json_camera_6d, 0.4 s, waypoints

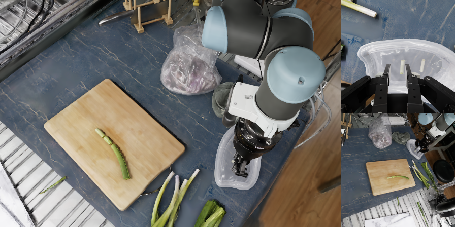R 176 126 760, -3 49 87, 26 -84 48, 29. Camera 754, 4 -49 -87
{"arm": {"position": [0.176, 0.126, 0.760], "rotation": [-0.965, -0.241, 0.098, 0.258, -0.836, 0.484], "gripper": 0.029}}

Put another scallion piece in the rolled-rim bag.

{"arm": {"position": [0.162, 0.095, 0.712], "rotation": [-0.966, -0.241, 0.098, 0.258, -0.834, 0.487], "gripper": 0.028}}
